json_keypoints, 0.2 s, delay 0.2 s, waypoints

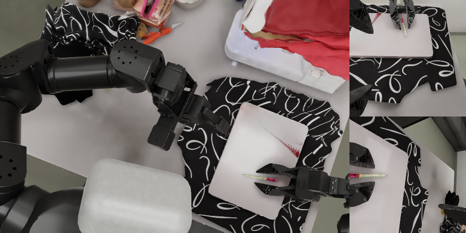R 299 -229 30, -24 79 -57, 96 29 0, 25. L 339 -52 101, -8 -49 -87, -7 87 -48, 92. Camera 138 -53 1303, 16 8 -98, 46 -89 0
{"right": {"points": [328.1, -323.1, 98.6, 277.7, -235.1, 30.5, 321.2, -222.0, 30.4]}, "left": {"points": [348.4, 6.0, 205.2, 334.7, -3.3, 73.7, 342.7, -101.5, 127.8]}}

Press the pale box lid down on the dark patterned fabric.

{"right": {"points": [327.9, -324.5, 104.9, 276.3, -236.4, 37.4, 322.4, -222.6, 37.3]}, "left": {"points": [348.6, 5.2, 204.9, 334.6, -4.1, 73.5, 342.3, -102.2, 127.6]}}
